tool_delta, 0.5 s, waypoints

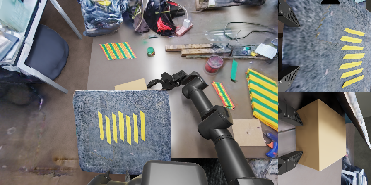R -57 954 332, -81 55 -22, -24 3 97, 77. L -267 1023 -132, -1 44 90, 100 0 1, 108. Camera 990, -12 93 33, 99 13 0

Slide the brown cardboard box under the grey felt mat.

R501499504501501500499 L497500502500499500500
